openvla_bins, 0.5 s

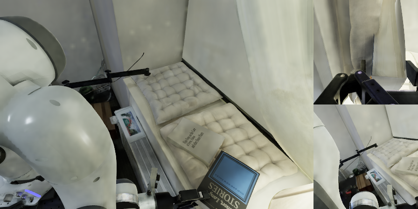R 156 312 554, 98 -7 18, 7 -73 -68, 61. Camera 688, 0 -71 -70

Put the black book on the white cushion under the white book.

128 128 128 128 127 129 40
